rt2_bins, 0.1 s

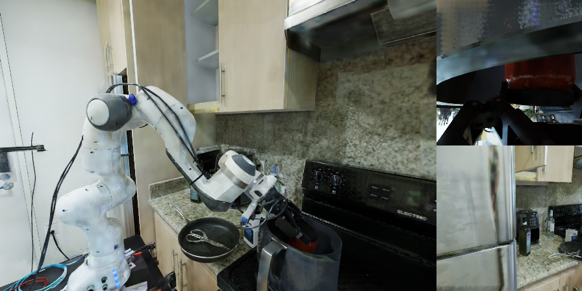R 466 -518 204, 32 -72 -62, 92 39 3, 67. Camera -48 -737 549, 62 77 -15, 78 -62 -1

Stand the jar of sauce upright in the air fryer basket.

0 128 128 128 128 128 128 174
